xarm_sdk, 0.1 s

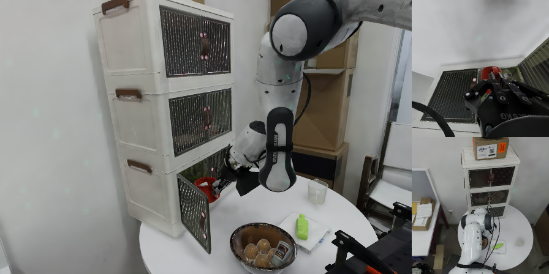R 670 118 144, 54 16 -83, -28 96 0, 13. Camera -7 484 591, 86 -42 -28, -46 -89 -6
arm.set_servo_cartesian([670.3, 118.2, 144.0, 179.9, 34.2, -163.6])
arm.set_gripper_position(130)

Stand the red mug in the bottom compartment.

arm.set_servo_cartesian([702.3, 139.6, 133.7, 179.9, 37.6, -163.6])
arm.set_gripper_position(0)
